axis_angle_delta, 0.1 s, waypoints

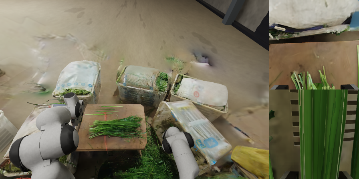R 508 -457 43, -20 -7 -98, 36 -93 0, 37. L 520 461 556, -1 0 -100, 100 0 -1, 60. Camera -57 28 1495, 70 -1 -71, 1 -100 2

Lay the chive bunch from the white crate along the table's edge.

right position: 0.0 0.1 0.1; rotation: -0.77 -0.62 0.13 0.6; gripper: 3.0
left position: 0.0 0.1 0.0; rotation: -0.35 0.07 0.93 0.1
